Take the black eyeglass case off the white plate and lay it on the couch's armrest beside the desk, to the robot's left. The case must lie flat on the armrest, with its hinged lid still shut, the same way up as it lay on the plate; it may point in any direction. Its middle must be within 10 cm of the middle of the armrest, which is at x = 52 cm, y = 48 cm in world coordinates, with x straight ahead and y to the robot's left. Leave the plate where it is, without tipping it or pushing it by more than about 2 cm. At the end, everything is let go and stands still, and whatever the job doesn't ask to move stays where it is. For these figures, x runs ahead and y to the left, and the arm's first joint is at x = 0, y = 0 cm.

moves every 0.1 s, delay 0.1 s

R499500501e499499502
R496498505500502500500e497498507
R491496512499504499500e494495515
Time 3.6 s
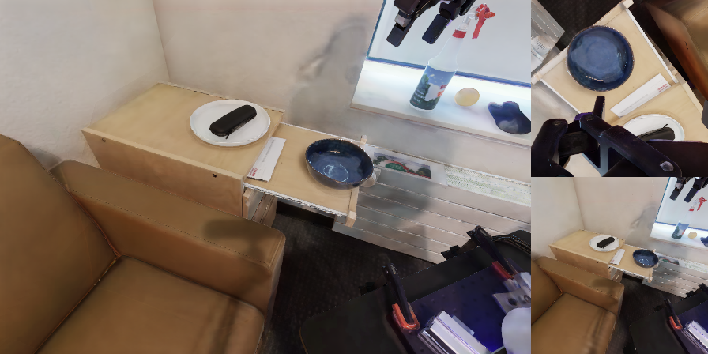C545 R557536357482598511415490449085e618443244

R485494521499508499500e489493526
R477492531498511498500e484490538
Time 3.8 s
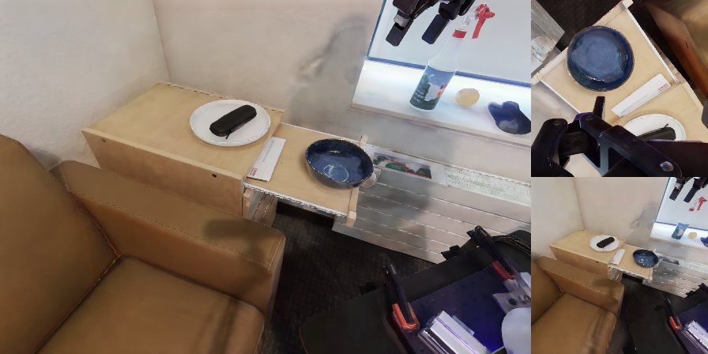C545 R557535358482598511414490450085e617443244

R470493540498513497500e478489550
R463495547497516496500e472490560
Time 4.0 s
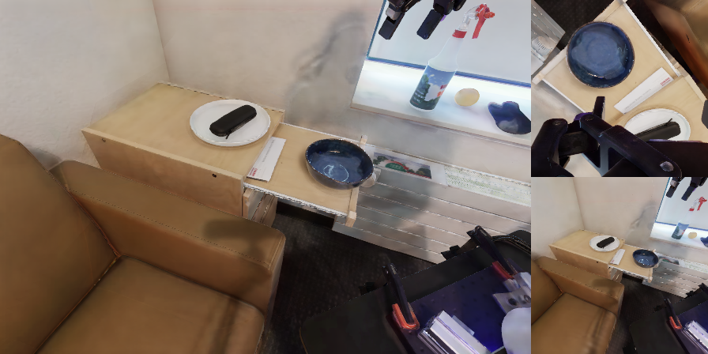C545 R554534361483598512411490455085e616442248

R457498554497518496500e466492568
R451502559497520495500e460496574
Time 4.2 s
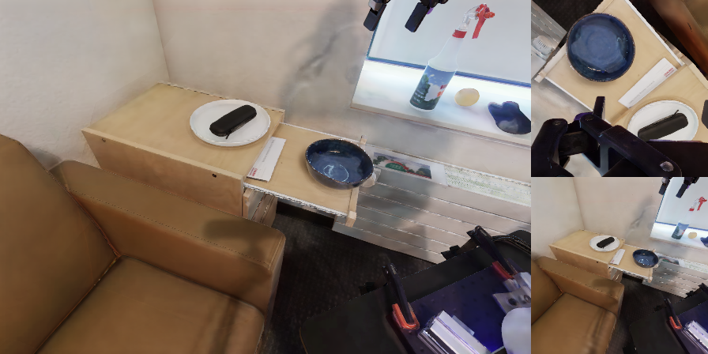C545 R549533367485598512408490462085e613440255

R447508562497521495500e454502578
R442514564498523495500e449509581
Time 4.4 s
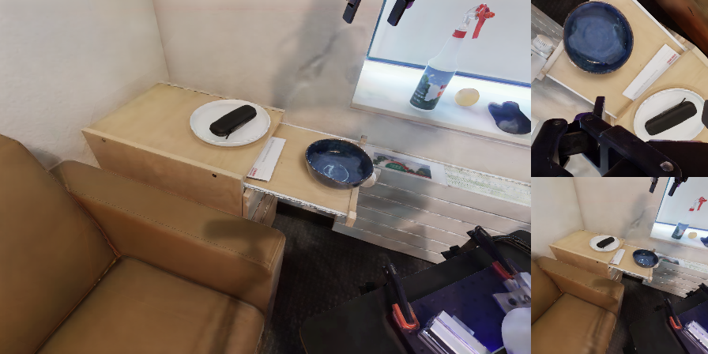C545 R543533374487598513405491471085e608439264

R438521565498524494500e445517581
R434527564499525494500e441525580
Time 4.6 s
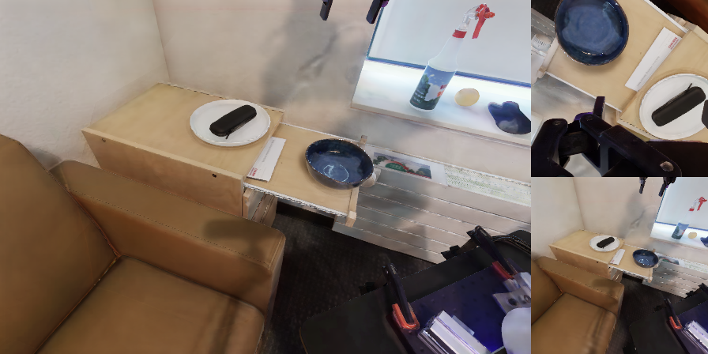C545 R535535382490599514402493482085e601440274

R432534561500526494500e438534578
R432540558501526494500e436542572
